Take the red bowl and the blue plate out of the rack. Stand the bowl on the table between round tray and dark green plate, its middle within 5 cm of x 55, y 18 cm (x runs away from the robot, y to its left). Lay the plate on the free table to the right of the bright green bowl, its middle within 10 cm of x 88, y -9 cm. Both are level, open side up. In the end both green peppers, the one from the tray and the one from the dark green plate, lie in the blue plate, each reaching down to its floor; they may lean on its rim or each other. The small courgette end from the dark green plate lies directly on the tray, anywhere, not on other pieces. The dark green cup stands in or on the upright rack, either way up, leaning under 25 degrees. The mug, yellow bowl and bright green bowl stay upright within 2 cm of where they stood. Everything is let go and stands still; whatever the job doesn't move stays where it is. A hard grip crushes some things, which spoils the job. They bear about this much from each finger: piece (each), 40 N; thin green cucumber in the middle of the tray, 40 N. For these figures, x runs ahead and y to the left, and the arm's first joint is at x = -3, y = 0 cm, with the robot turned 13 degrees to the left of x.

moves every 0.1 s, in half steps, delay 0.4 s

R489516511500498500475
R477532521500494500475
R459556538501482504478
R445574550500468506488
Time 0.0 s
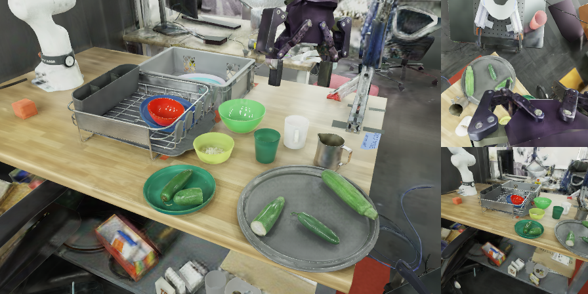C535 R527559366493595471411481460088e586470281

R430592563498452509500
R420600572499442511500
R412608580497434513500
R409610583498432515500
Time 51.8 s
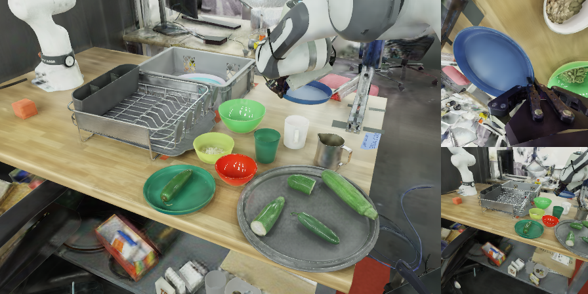C535 R552630506504591542414525456006e563528371

R501548512
R501532512
R503516512
R505504509
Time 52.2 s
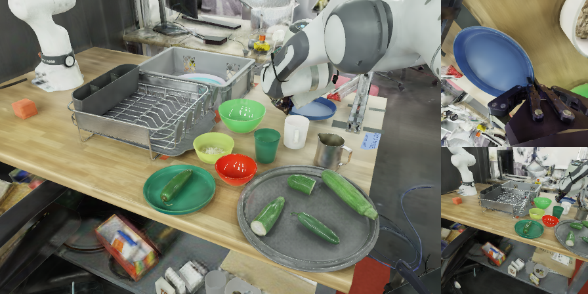C535 R555646506506592540414525455006e564539374

R506500507
R505498505
R505498503
R507500502
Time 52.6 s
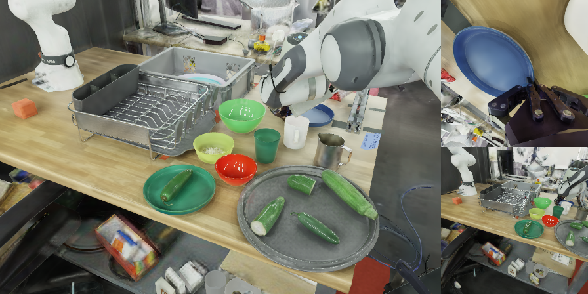C535 R555650507506591540415526455006e564544374

R504500501
hold
hold
hold
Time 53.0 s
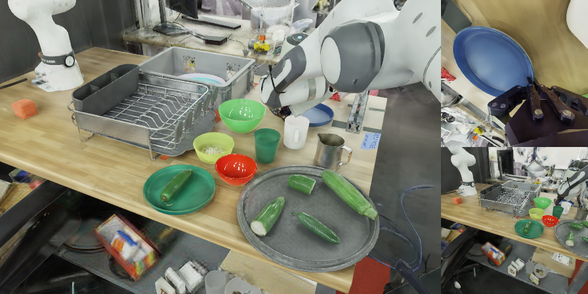C535 R555650507506591541415526455006e564545374

hold
R498500501500500500525
R498500501500500500525
R500500500500500500523
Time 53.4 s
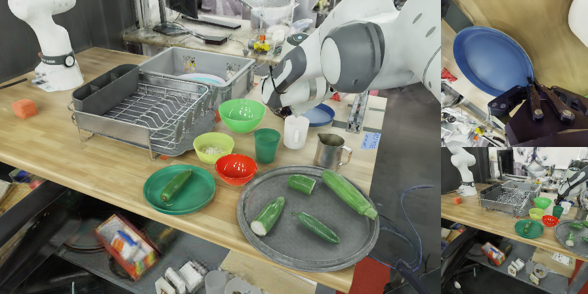C535 R555650507507591541415527455006e564545374

R499500498500500500514
R499502498498500501505
hold
R500488492
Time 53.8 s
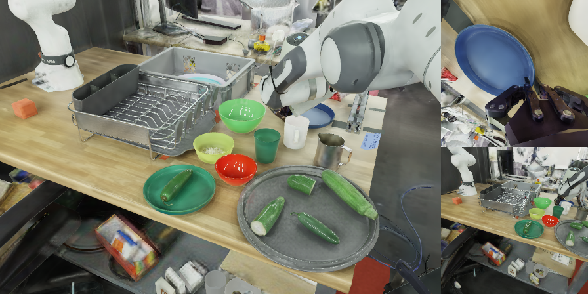C535 R555649508507591541415527455026e564545374

R498474484
R495446472
R495420458
R493390436494494502500
R491368415492490502500
R482356381489482505500
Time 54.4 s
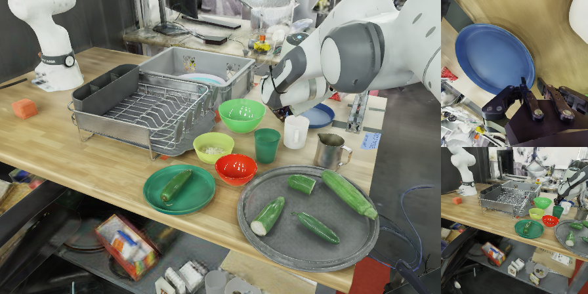C535 R555648508507590542415527456031e564542374

R470354351485476506500
R450376317484470509500
R439400293482468509500
R430440281484466509500
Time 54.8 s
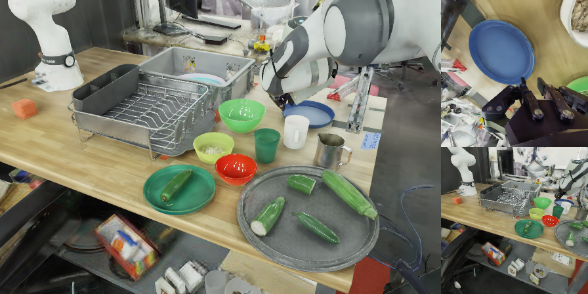C535 R554632506506590544415528455031e563528370

R428470279486466508500
R432496295488468509500
R439510313490472509500
R450512338492476508500
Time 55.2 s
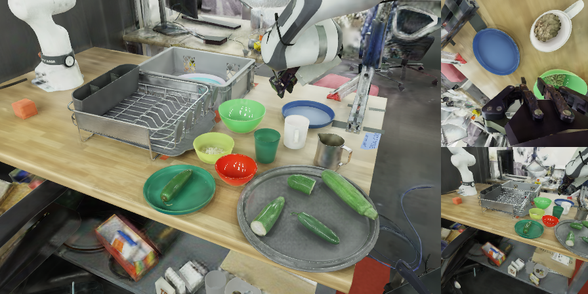C535 R546617487498592538420522444031e565506361

R457508358493478506500
R465502379495482505500
R470496396497486505500
R476492413499490502500
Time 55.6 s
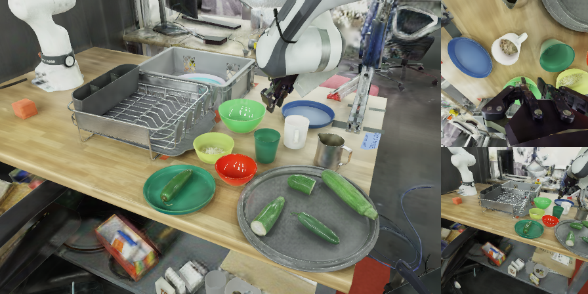C535 R535620463490594533427515433031e567494352

R482488426501492502500
R490484447501494502500
R493480460
R496478470
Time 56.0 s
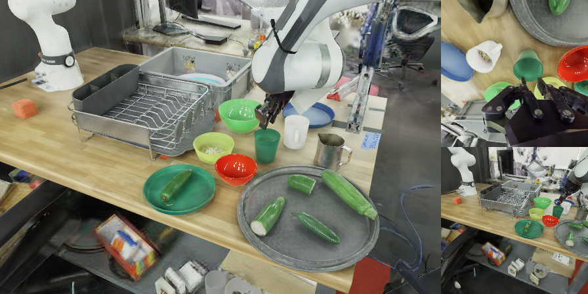C535 R529624449486595530431512428031e567490349

R496478476
R496478476
R496480476
R496482478
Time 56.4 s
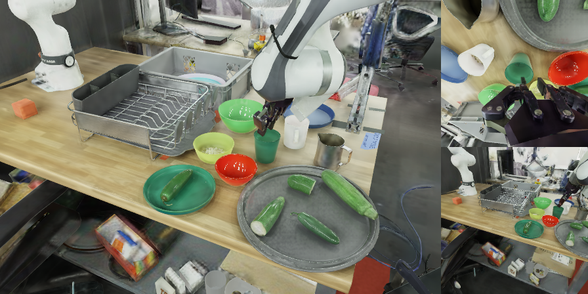C535 R528624446486595529432512428031e567489347

R500486485
R502492491
R504498499
R503502503
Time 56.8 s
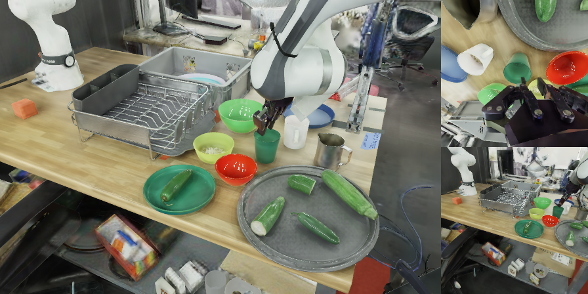C535 R527623444485594529432512427031e567488346

R502504506
R499504504
R497504505
R497504503
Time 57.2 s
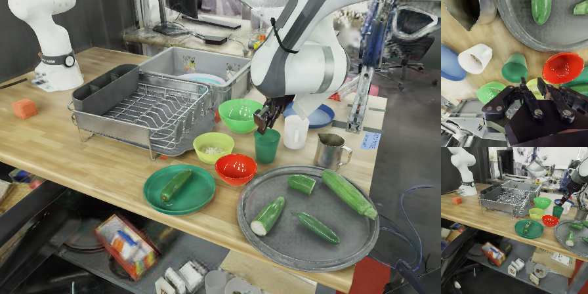C535 R528621442485594530433512427031e567486344

R497504505
R497504505
R499504504
R499504504
R499504504
R497504505
R497502505
R498500507
R497500505
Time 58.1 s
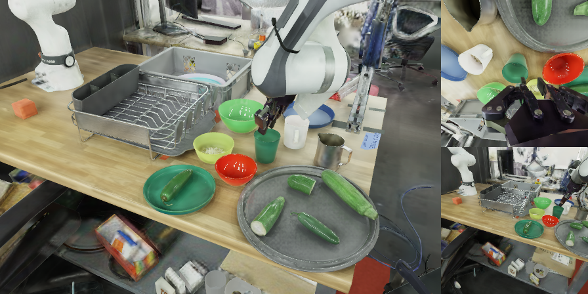C535 R528621442485594529433512427031e568486344

hold
hold
hold
hold
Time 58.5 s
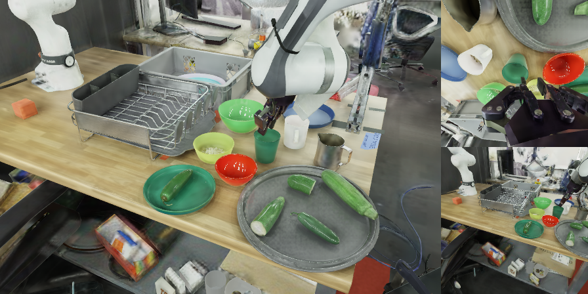C535 R528622443485594529433512427031e568487344

R496516509
R491534519
R488554526
R487566528
R488568526
R490562525
R495552518
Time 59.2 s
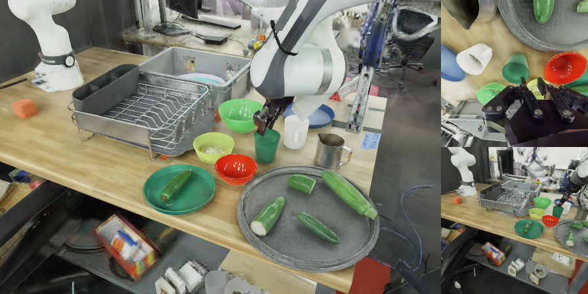C535 R527624444484594529433511427031e567489347

R499542513
R502526508
R504512505503498495500
R504504505503498495500
